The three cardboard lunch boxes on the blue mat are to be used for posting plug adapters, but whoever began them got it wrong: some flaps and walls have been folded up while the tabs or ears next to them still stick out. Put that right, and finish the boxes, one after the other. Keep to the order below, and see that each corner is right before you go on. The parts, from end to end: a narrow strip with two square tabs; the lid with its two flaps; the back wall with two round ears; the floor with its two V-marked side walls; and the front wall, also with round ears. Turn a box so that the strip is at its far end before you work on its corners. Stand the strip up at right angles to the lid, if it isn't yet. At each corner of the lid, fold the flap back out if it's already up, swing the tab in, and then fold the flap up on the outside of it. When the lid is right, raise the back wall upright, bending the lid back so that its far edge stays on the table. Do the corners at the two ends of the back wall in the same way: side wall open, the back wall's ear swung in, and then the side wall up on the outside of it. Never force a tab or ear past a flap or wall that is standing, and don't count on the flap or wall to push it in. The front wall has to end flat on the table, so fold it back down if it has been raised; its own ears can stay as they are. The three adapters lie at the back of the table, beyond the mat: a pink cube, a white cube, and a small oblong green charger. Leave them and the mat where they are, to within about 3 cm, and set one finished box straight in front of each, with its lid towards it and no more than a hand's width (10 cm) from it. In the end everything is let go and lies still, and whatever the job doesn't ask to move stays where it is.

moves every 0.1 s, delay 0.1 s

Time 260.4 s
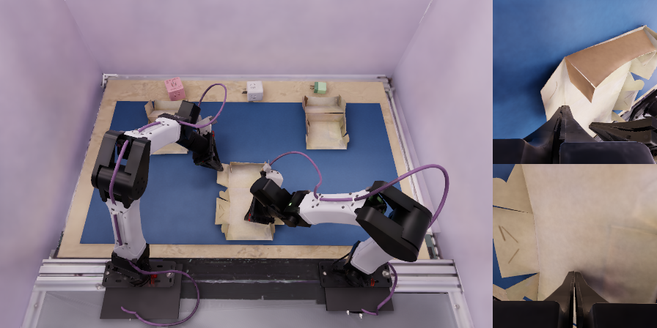C562 R496740333455581538587549500000 L473734372560580502580440502000

R506505497499500497500 L481497492497503499500
R506505497499500497500 L496496492498504498500
R506505497498500497500 L501496492498504498500
R506505498499500497500 L501496495499503498500
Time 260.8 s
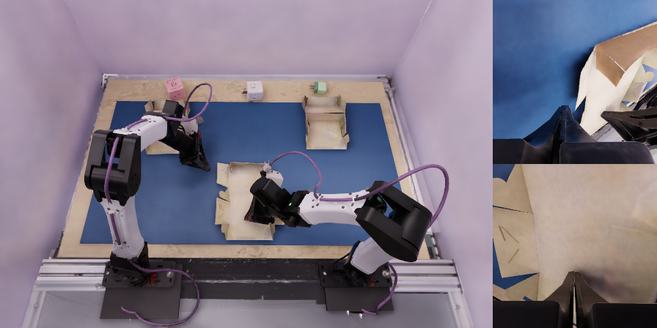C562 R496740333455581538587549500000 L465734371560580501580440503000

R506505497499500497500 L501496496
R506505497499500497500 L501497498
R506505497499500497500 L501497499
R506505497499500497500 L500498501
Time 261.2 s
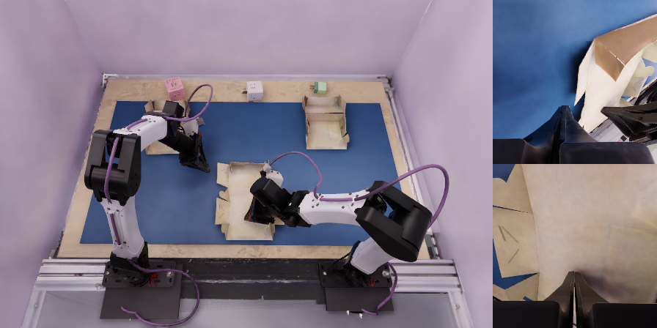C562 R496740333455581538587549500000 L465734370561579499579439502000

R506505497499500497500 L500498501
R506505497499500497500
R506505497499500497500
R506505498499500497500
R506505497499500497500 L493510501500497512500
R506505497499500497500 L487519501500495523500
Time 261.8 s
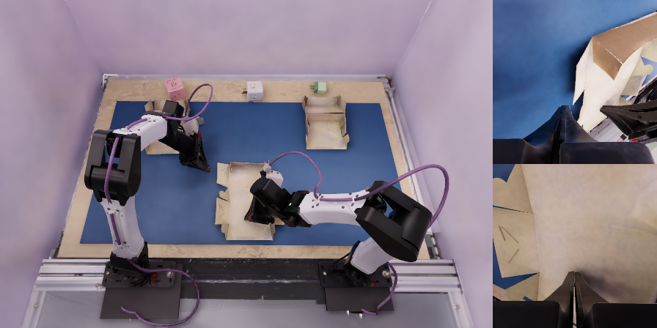C562 R496740333455581538587549500000 L465733370562579498579438502000

R506505497499500497500 L494522502502494527500
R506505497499500497500 L502521503504494527500
R506505497499500497500 L511515504506495520500
R506505498499500497500 L515509507507495513500
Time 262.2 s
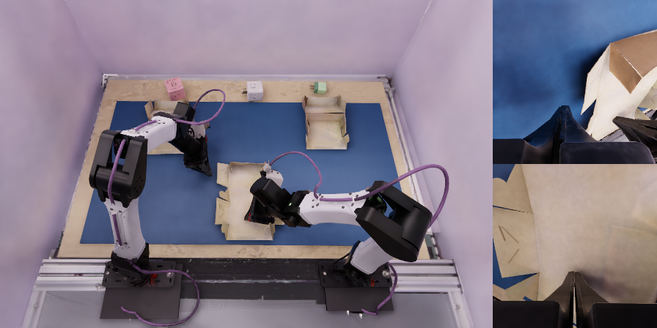C562 R496740333455581538587549500000 L467738368546589498589454500000

R506505497499500497500 L518500510505495501500
R506505497499500497500 L519493510502495492500
R506505497498500497500 L519489510501495487500
R506505497499500497500 L519487509500496485500
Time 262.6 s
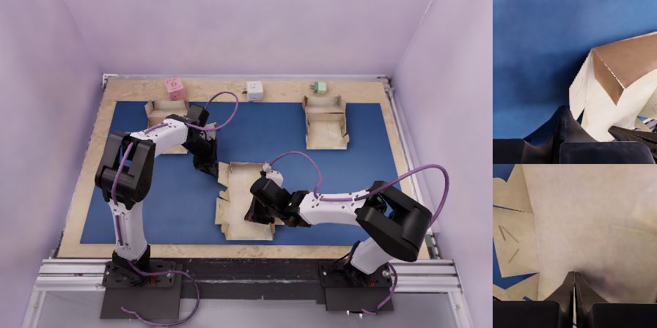C562 R496740333455581538587549500000 L473738367544590500590456498000

R506505497499500497500 L516489509500496487500
R506505497498500497500 L512491508500496491500
R506505497498500497500 L507494508501496494500
R506505497499500497500 L504497508501496496500
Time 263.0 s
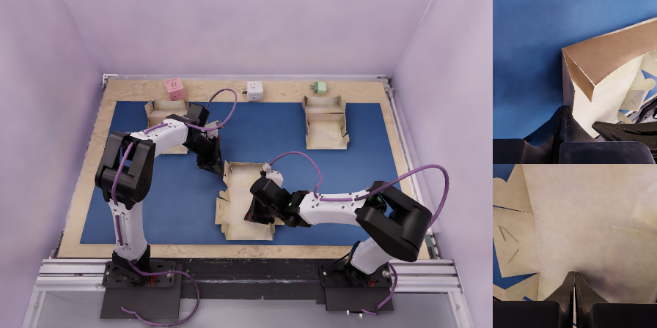C562 R496740333455581538587549500000 L477735367553585499585447499000

R506505497499500497500 L502498508501496498500
R506505497498500497500 L500499508501496499500
R506505497498500497500 L499499507501497499500
R506505497499500497500 L500499507501497499500
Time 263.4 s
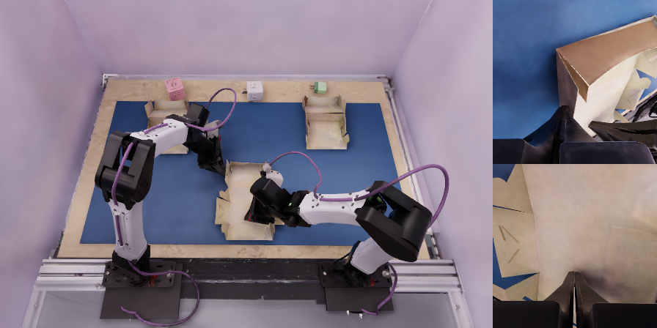C562 R496740333455581538587549500000 L478735367555583499583445500000

R506505497499500497500 L500499507501497499500
R506505497498500497500 L499500506
R506505497498500497500 L499500504
R506505497499500497500
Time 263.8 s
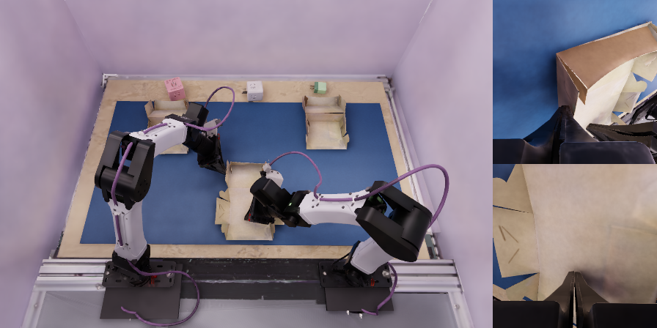C562 R496740333455581538587549500000 L478734369556583501583444501000

R506505497499500497500
R506505497498500497500
R506505497499500497500
R506505497498500497500 L492493494498501501500
R506505497499500497500 L485486490496501502500
R506505497499500497500 L483473491496501502500
R506505497499500497500 L484462493498501501500
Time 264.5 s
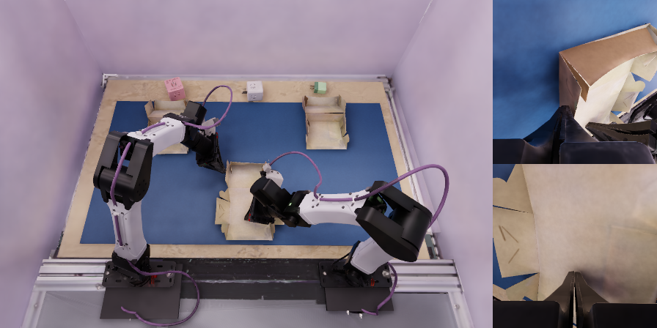C562 R496740333455581538587549500000 L477733369556583501583444504000

R506505497498500497500 L491459496501502500500
R506505497499500497500 L496462496501503500500
R506505497499500497500 L510475502504498506500
R506505497499500497500 L521486509506492513500
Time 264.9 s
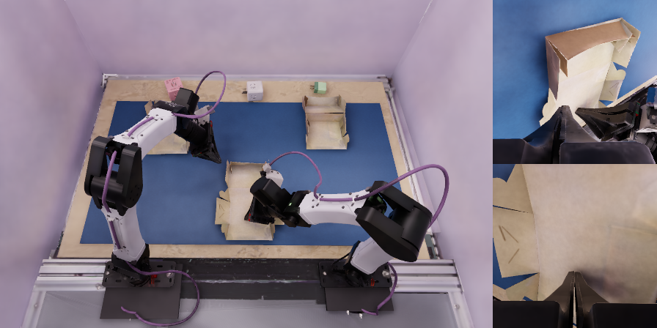C562 R496740333455581538587549500000 L475719372557582506582443502000

R506505497499500497500 L542501506510491515500
R506505497498500497500 L561510503514493515500
R506505497498500497500 L550525501513494512500
R506505497499500497500 L531537504511493510500
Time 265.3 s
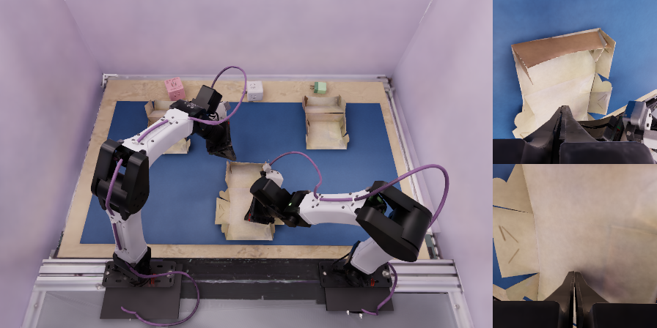C562 R496740333455581538587549500000 L489717371549586514587451498000

R506505497499500497500 L508548506505492508500
R506505497498500497500 L491558506500492509500
R506505497498500497500 L489553502498495508500
R506505497499500497500 L491545500498497508500
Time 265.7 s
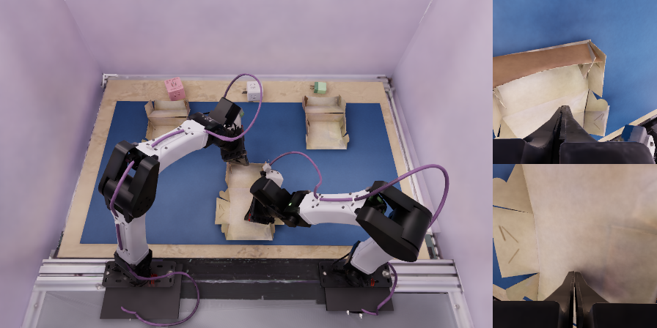C562 R496740333455581538587549500000 L496724371546586521589454498000

R506505497499500497500 L492533500499497506500
R506505497499500497500 L492525500499497506500
R506505497498500497500 L492524499499498506500
R506505497499500497500 L491523498498498506500
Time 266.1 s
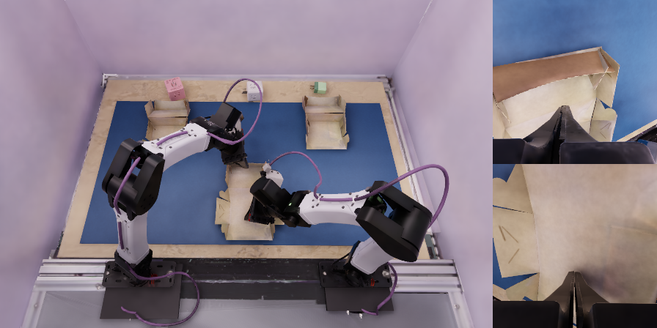C562 R496740333455581538587549500000 L496728371545587521589454499000

R506505497499500497500 L491523497498498506500
R506505497499499497500 L491524497498498506500
R506505497498500497500 L492522497498498506500
R506505497498500497500 L494515498498499504500
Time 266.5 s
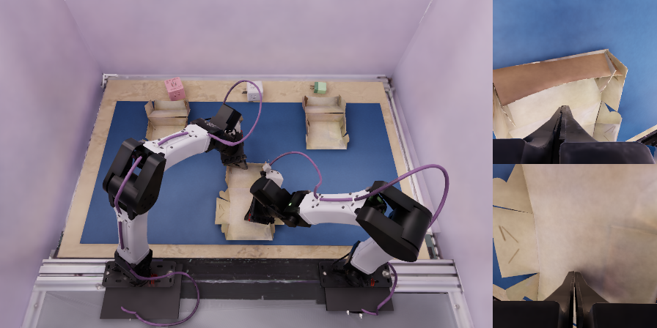C562 R496740333455581538587549500000 L495730371543587522590456500000

R506505497499500497500 L498506499
R506505497499500497500
R506505497499499497500 L501498500
R506505497498500497500 L501498499
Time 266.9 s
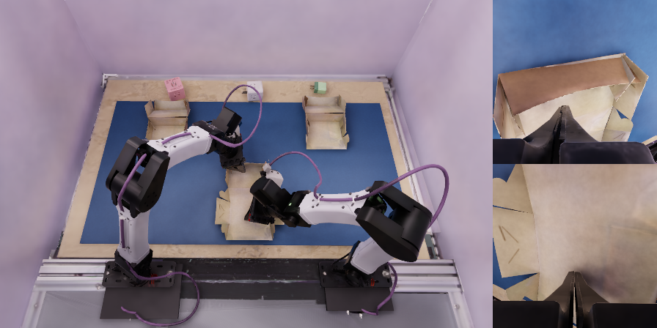C562 R496740333455581538587549500000 L493734371539590521591459502000

R506505497498500497500 L501498499
R506505497499500497500 L501498499
R506505497499500497500 L501498499
R506505497498500497500 L501498499
R506505497499499497500 L501498499
R506505497499499497500 L501498499
R506505497499499497500
R506505497499499497500
R506505497498499497500
R506505497498499497500
R506505497499499497500
R506505497499499497500
R506505497499499497500 L499498509505498502500
R506505497498499497500 L499498518510496504500
R506505497498499497500 L498497520511495505500
R506505497499499497500 L498497521512495505500
R506505497499499497500 L500497515509496504500
R506505497499500497500 L502497512508497503500
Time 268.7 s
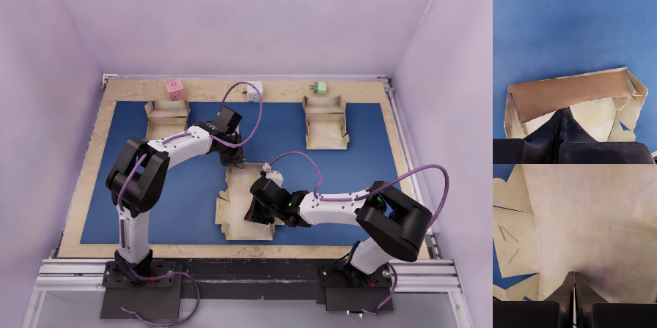C562 R496740333455581538587549500000 L492735375535589528593463502000

R506505497499499497500 L502497508506498502500
R506505497498499497500 L501497507505498501500
R506505497498500497500 L500497506504498501500
R506505497499500497500 L500497506503498501500
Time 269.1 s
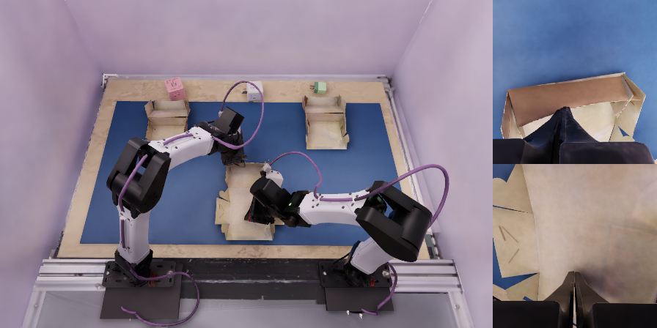C562 R496740333455581538587549500000 L493734376534589531593464501000

R506505497499499497500 L500497505503499501500
R506505497498499497500 L500497505
R506505497499499497500 L501497504
R506505497499499497500 L501497503
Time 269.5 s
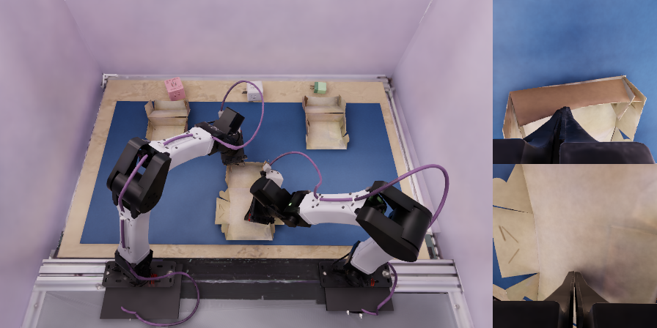C562 R496740333455581538587549500000 L493735377533589533593465502000

R506505497499499497500 L501497502
R506505497499499497500 L501497501
R506505497498499497500 L501497501
R506505497498499497500 L501498501
R506505497499499497500 L501498501
R506505497499499497500 L501498501
R506505497498499497500 L501498501
R506505497498499497500 L501498501
R506505497499499497500 L501498501
R506505497499499497500 L501498501
R506505497498499497500 L501498501
R506505497498499497500 L501498501
R506505497499499497500 L501498501
R506505497499499497500 L501498501
R506505497498499497500 L501498501
R506505497498500497500 L501498501
R506505497499499497500
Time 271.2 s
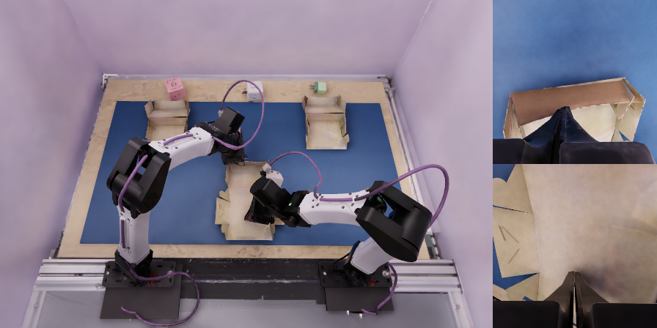C562 R496740333455581538587549500000 L493734377533588534594465502000

R506505497499499497500
R506505497498499497500
R506505497498499497500
R506505497499499497500
R506505497499499497500 L497495491498500501500
R506505497499500497500 L494489482496499502500
R506505497498499497500 L495476481496500502500
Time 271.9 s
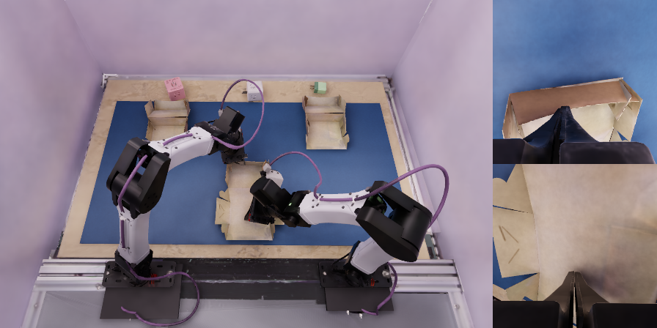C562 R496740333455581538587549500000 L493733377533588534593464502000

R506505497498499497500 L495467482497500502500
R506505497498499497500 L497466489498500502500
R506505497499499497500 L499468495499499501500
R506505497499499497500 L485480496507495510500
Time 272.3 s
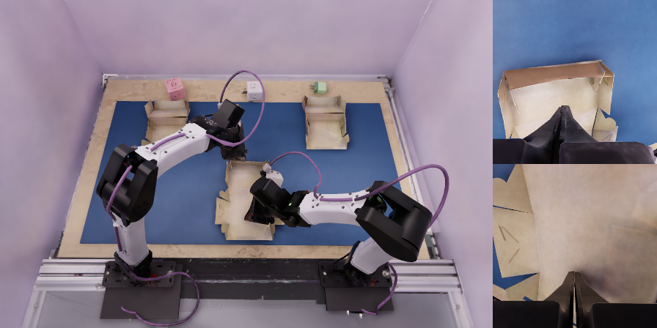C562 R496740333455581538587549500000 L494720375535586536593462499000

R506505497498500497500 L470491495515492519500
R506505497498499497500 L458508475520492527500
R506505497499499497500 L451521458522493531500
R506505497499499497500 L457532461517495527534
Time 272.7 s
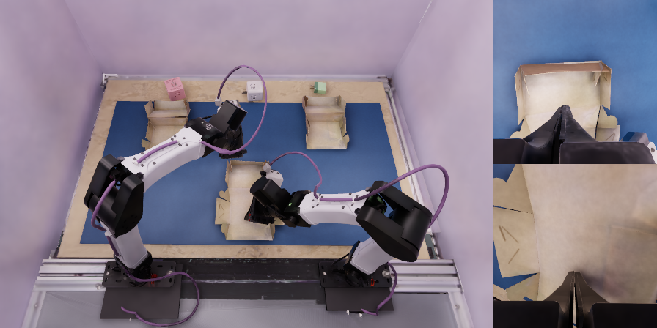C562 R496740333455581538587549500000 L489714371524583550596474498000

R506505497498499497500 L467533474513497523534
R506505497498499497500 L478524495509496515527
R506505497499499497500 L482520504506495511500
R506505497499499497500 L486514504503496507500
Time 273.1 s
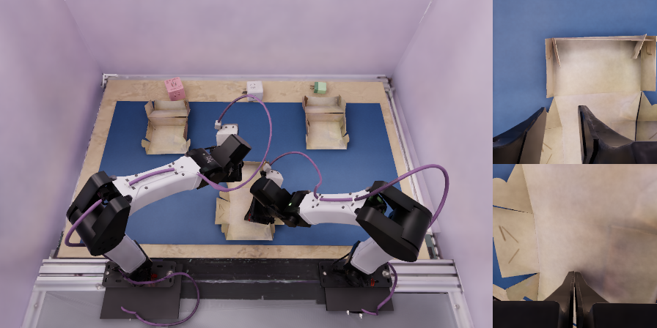C562 R496740333455581538587549500000 L483719361510579561599491496033

R506505497498500497500 L488514502501497506500
R506505497498499497500 L487516499499498506500
R506505497499499497500 L488517498499499506500
R506505497499499497500 L489515498498499506500
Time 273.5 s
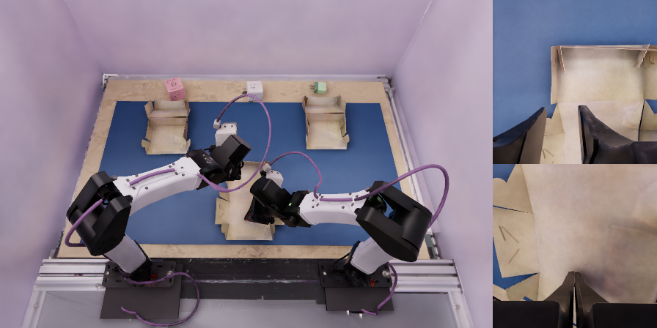C562 R496740333455581538587549500000 L482719362508577563600492497033

R506505497498499497500 L494511499499500504500
R506505497498500497500 L497507500499500503500
R506505497498499497500 L498506499
R506505497499499497500 L499505499
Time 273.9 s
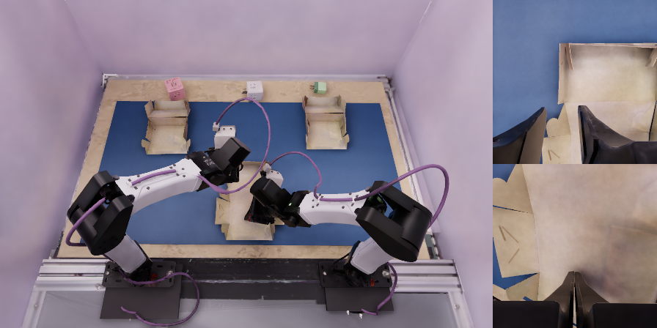C562 R496740333455581538587549500000 L480722362505577563600495498033

R506505497499499497500 L499503499
R506505497498499497500
R506505497498499497500
R506505497499499497500
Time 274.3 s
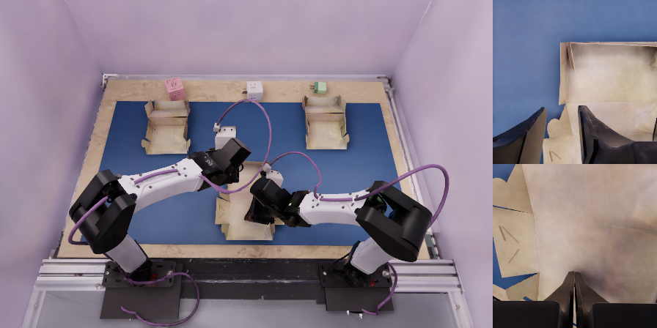C562 R496740333455581538587549500000 L480723362504578563600497498033

R506505497499499497500 L504505506501501498500
R506505497499499497500 L509511513503502496500
R506505497498499497500 L506525516502501498500
R506505497498499497500 L502536517500501499500
R506505497498499497500 L500532513
R506505497498499497500 L501524510499501498500
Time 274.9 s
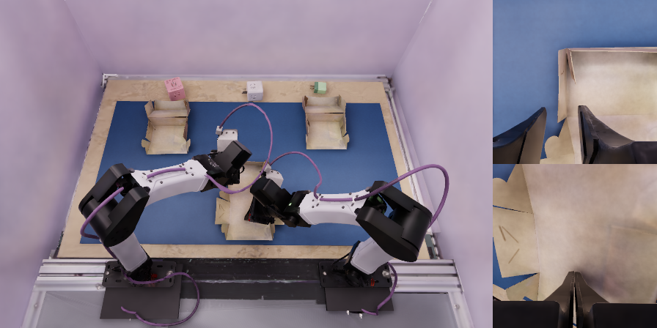C562 R496740333455581538587549500000 L479732365502578562600499498033

R506505497499499497500 L505508507501501496500
R506505497499499497500 L508500507501501495500
R506505497498499497500 L507498504501501496500
R506505497498499497500 L505499503500501497500
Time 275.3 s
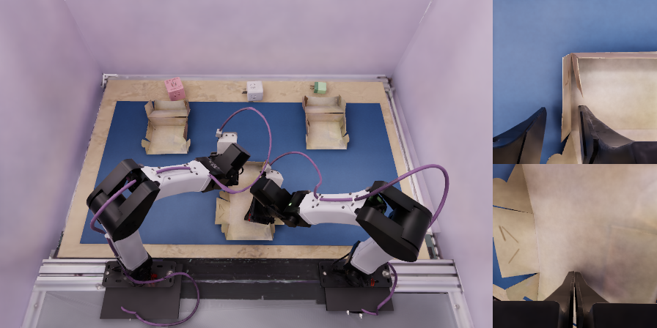C562 R496740333455581538587549500000 L479736366502578563600500498033

R506505497498499497500 L505499502499501497500
R506505497499499497500 L504499501499501497500
R506505497498499497500 L504499501
R506505497498500497500 L503499502
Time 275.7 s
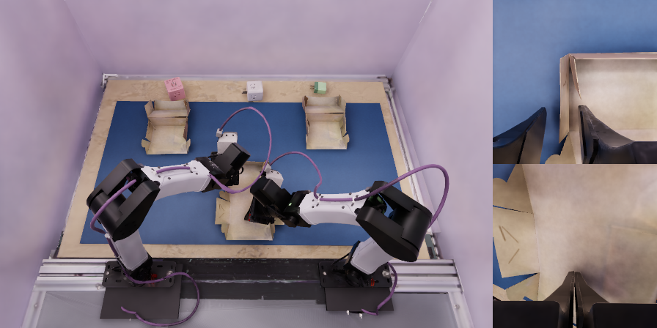C562 R496740333455581538587549500000 L479736366503578562600499497033

R506505497498499497500 L503499501
R506505497498499497500 L502499501
R506505497498499497500
R506505497499499497500
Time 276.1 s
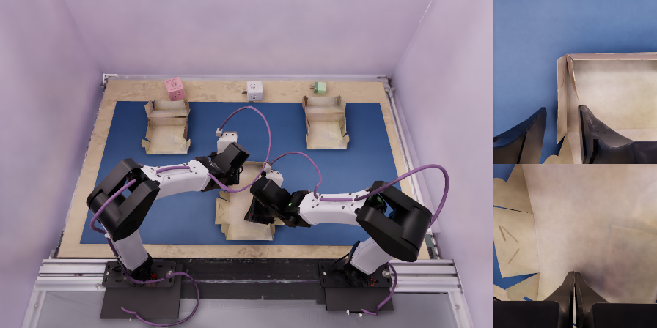C562 R496740333455581538587549500000 L480736366504578562600497497033

R506505497499499497500
R506505497498499497500
R506505497498499497500
R506505497498499497500
R506505497499499497500
R506505497498499497500
R506505497498499497500
R506505497498499497500
R506505497498499497500
R506505497498499497500
R506505497498499497500
R506505497498499497500
R506505497498499497500 L500499501501500500466
R506505497498499497500 L500499501501500500466
R506505497498499497500 L500499500501500500480
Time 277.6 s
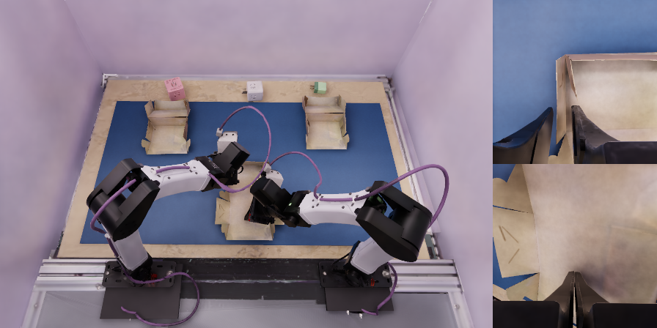C562 R496740333455581538587549500000 L480736367505578562600497496011

R506505497498499497500
R506505497498499497500
R505505497498499497500
R505505496499499497500 L496504494491499502499
R504504496499499497500 L492507488481500503499
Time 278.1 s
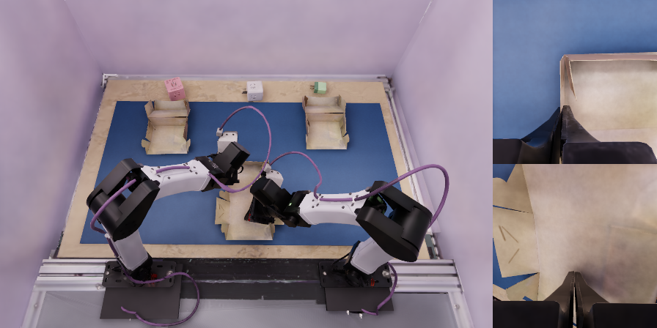C562 R496740333455581538587549500000 L480736367505578562600497496001

R503503497 L493503486475499502499
R504504498 L493500483472498501499
R504503498 L493499479471498501499
R504503498 L494497476471498500499
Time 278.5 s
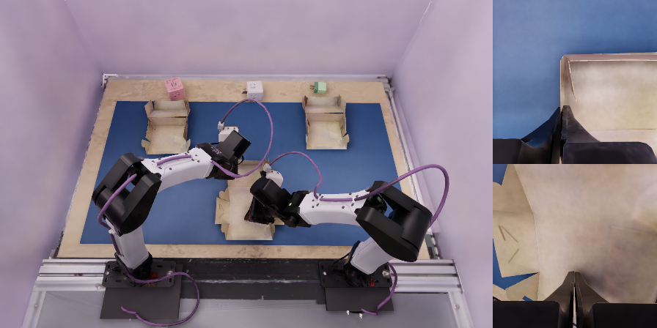C562 R496740333455581538587549500000 L480734367504587549600498497001

R504503498 L494497473472498500499
R504503498 L495496471473498500499
R503503497 L496496468474497500499
R503503497 L497496466475497500499
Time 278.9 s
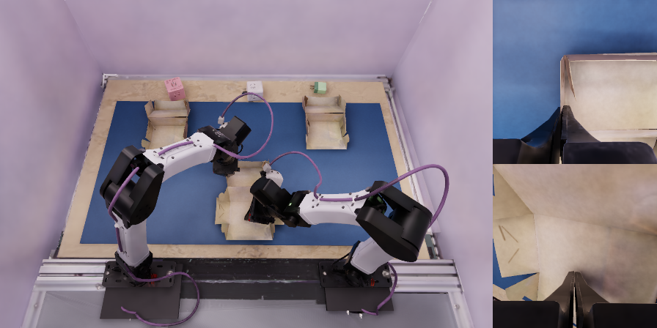C562 R496740333455581538587549500000 L480732365504595531600497497001

R503503497 L499497463476497500499
R504503498 L501497460477498499499
R504503498 L502497458480498499499
R504503498 L502496457482498498499
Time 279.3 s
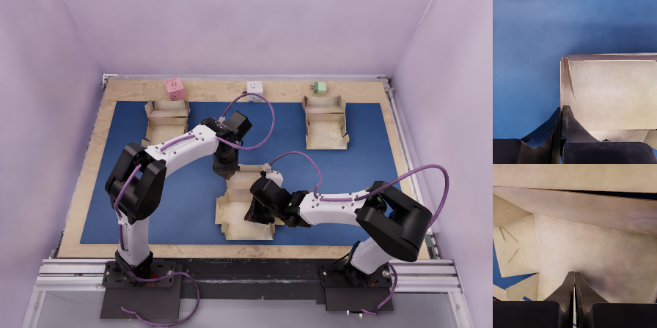C562 R496740333455581538587549500000 L480730362503598519600497498001

R504503498 L500497457484498498499
R504503498 L497497455486498498499
R504503498 L498498459488498499499
R503503497 L499499465492498499499
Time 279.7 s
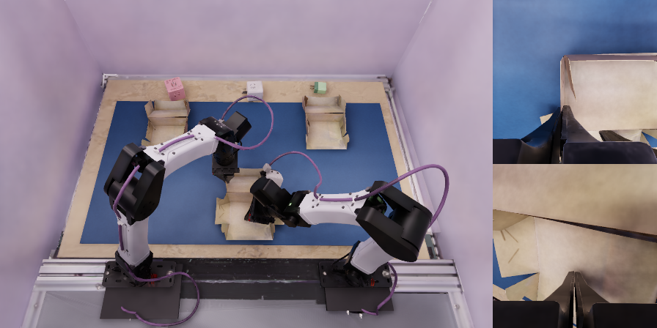C562 R496740333455581538587549500000 L480729359504599515600496498001

R503503497 L498502477491499501499
R503503498 L496505486491500501499
R504503498 L496504497491499501499
R504503498 L496504504490498501499
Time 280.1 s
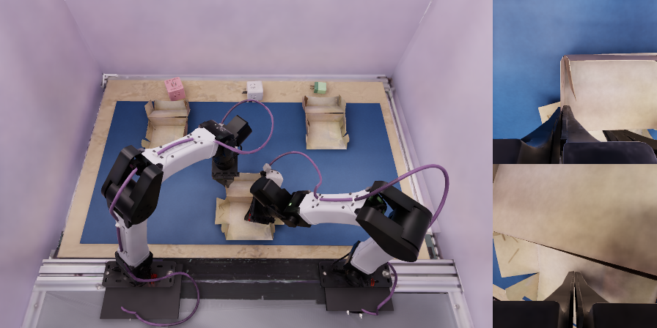C562 R496740333455581538587549500000 L480729355504599513600496498001

R503503498 L497504503491499501499
R503503498 L497503500493499500499
R503503498 L499501493496499499499
R503503498 L500499489497499499499
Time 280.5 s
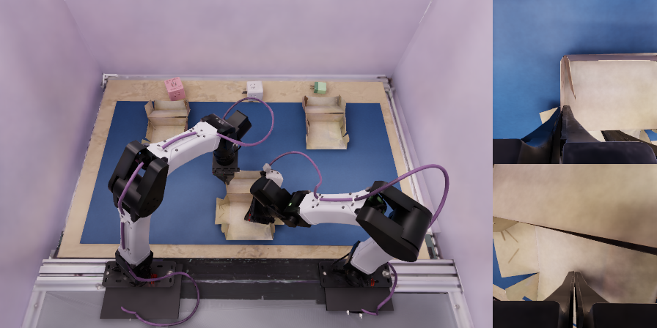C562 R496740333455581538587549500000 L480729357503600508600497498001

R504503498 L500499490497499500499
R503503498 L499499490497499500499
R503503498 L499499490497498499499
R503503497 L498499491497498499499
R504503498 L499499490497498499499
R504503498 L499499490497499499499
R504503498 L499499490497499500499
R503503497 L498499491497498500499
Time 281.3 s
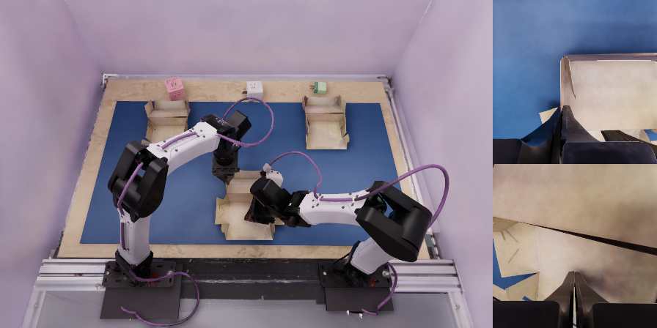C562 R496740333455581538587549500000 L480729357504600509600496498001

R503503497 L498499492497498500499
R504503498 L497500493497499500499
R504503498 L498500495
R504503498 L498500497
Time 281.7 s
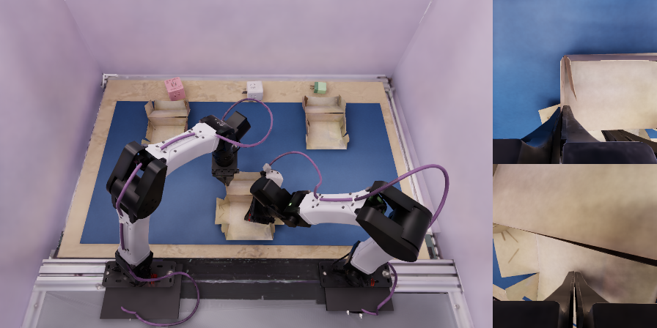C562 R496740333455581538587549500000 L480729356505600507600495499001

R503503498 L498499497
R503503498 L498499498
R503503498 L499499498
R504503498
R504503498 L499499500500500501536
R503503498 L499499500500500501537
R503503497 L500499501500500500529
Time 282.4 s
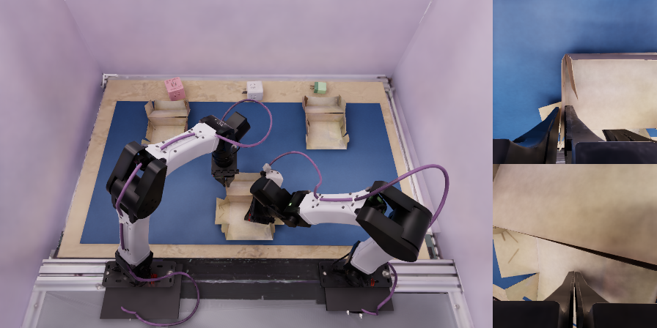C562 R496740333455581538587549500000 L479729355504600505600496501021

R503503498 L502499504
R504503498 L503499505
R504503498 L503500505
R504503498 L503500505
R510497494497500495500 L499491500500501501500
R516492490495500492500 L496482494498501502500
R514473491495500493500 L496467495
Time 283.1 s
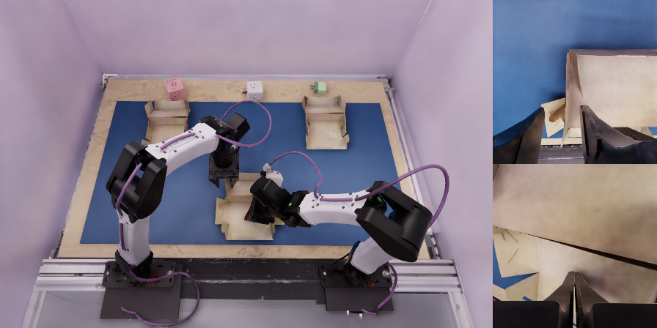C562 R496740332456582537588548500000 L479729354503600504600497501037

R507455495497500496500 L496456496
R502446498499500499500 L501452499501499499500
R493437503501501503500 L504453499502497497500
R493440513496495505500 L517467487505495488500
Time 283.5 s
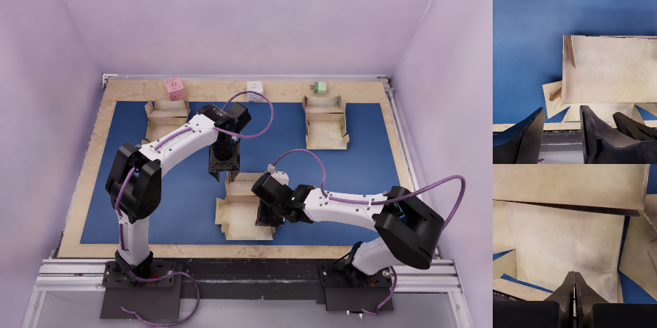C562 R504735327468590529594535498000 L480718355503600505600497501037

R496446521490489505500 L531480476507494481500
R498462529487491507500 L534500446505497476500
R499478528488494507500 L535514426504501473500
R494487515492495507500 L525524437501501478463
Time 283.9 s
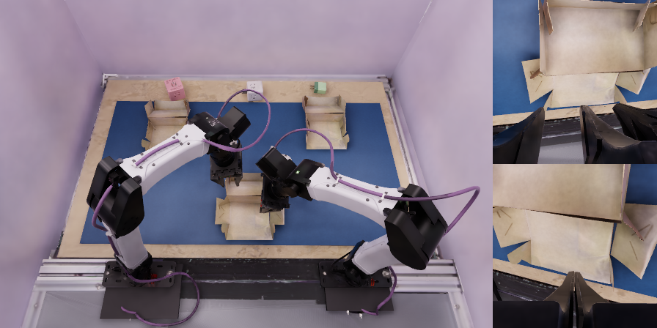C562 R507724333469593521595532497000 L484713348514598510599485503037

R487485508497496509500 L518525458499500483463
R479478510503497511500 L518515489500497488477
R476475515506499512500 L513511502501497493500
R476475517507500512500 L511503504501498495500
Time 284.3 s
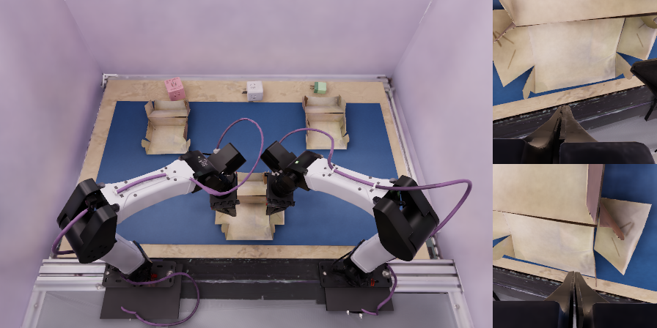C562 R512727332473596507596527497000 L487720328530595508595470501000

R476475518507500512500 L508502504501499496500
R478479516507500511500 L505503502
R484485512506501509500 L504504501
R491491508504501506500 L502504500
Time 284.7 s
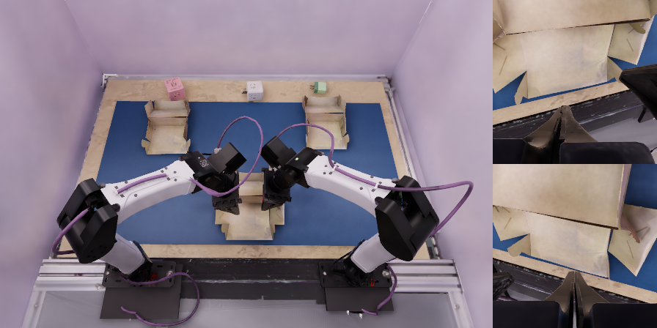C562 R507723334467594509594534499000 L489720329533594510594467501000

R495493505503501504500 L501503499
R498495503 L500502499
R500497502
hold
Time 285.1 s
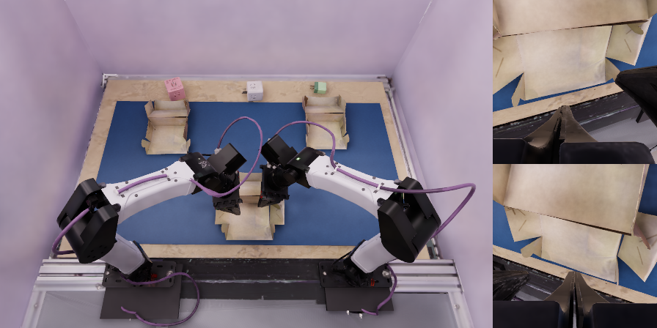C562 R505721336462592512593538500000 L490720329534594510594466502000

R502501500
R502502500
R502502500
R501502499
R501502499
R501502499
R501502499
R501502499
R501502499
R501502499
R501502499
R501502499
R501502499
R501502499
R506495508504498506500 L511504497514493497500
R512487517508496513500 L523506495528487494500
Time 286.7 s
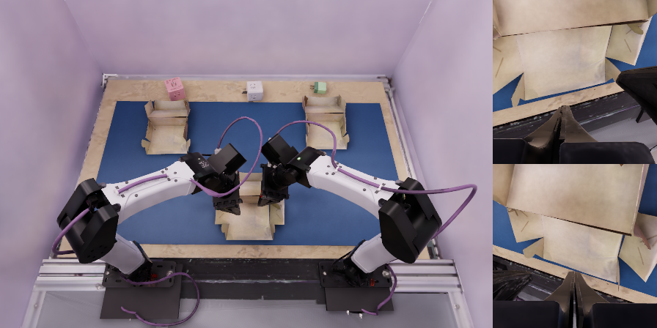C562 R505721337462592513592538499000 L490721329534594510594466502000

R533492527511501517500 L529511487527490493500
R549497533512505518500 L535505491523493489500
R543505527511505514500 L529507507515492489500
R528507521509502511500 L516517516511491492500
